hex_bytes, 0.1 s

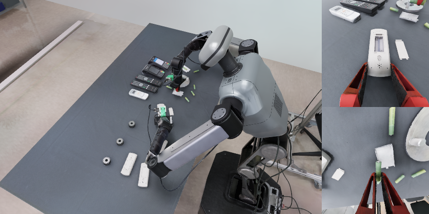R 122 1104 1080, 6 100 -3, 63 -2 78, 9. L 12 1153 879, -7 64 76, 100 0 9, 49. Camera 1167, 0 76 64, 100 0 0

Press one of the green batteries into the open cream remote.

7B26A780E8387869B9FF7800800800800800800F23
